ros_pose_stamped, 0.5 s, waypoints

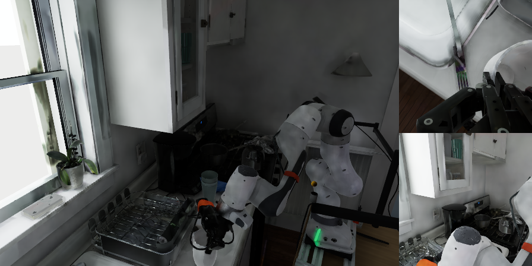R 340 551 133, 29 27 -92, 68 -74 0, 8. Camera -2 1187 879, 47 -80 -37, -86 -51 0
pose: {position: {x: 0.3401, y: 0.5514, z: 0.1331}, orientation: {x: -0.912, y: -0.356, z: -0.189, w: 0.076}}
gripper: {position: 0.0083}

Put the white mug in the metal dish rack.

pose: {position: {x: 0.3416, y: 0.5601, z: 0.1765}, orientation: {x: -0.912, y: -0.346, z: -0.207, w: 0.077}}
gripper: {position: 0.0003}
